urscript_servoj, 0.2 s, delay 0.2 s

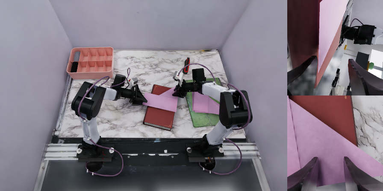R joints 7 97 53 -12 -46 -47, 349 -157 76, 29 77 -57, 93 -36 -1, 33. L joints -21 109 49 15 63 -49, 274 34 86, -2 -94 -33, 3 -33 94, 40. Camera -175 52 946, 49 -2 -87, -1 -100 1
servoj([0.1217, 1.6868, 0.9172, -0.2145, -0.8024, -0.8284]) # right
rq_move(161) # right
servoj([-0.3634, 1.9028, 0.8537, 0.2538, 1.1048, -0.8578]) # left
rq_move(141) # left

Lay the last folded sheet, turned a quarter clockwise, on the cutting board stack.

servoj([0.1282, 1.7049, 0.9189, -0.2567, -0.7701, -0.8270]) # right
rq_move(162) # right
servoj([-0.4443, 1.8545, 0.8983, 0.2850, 1.0368, -0.9940]) # left
rq_move(168) # left
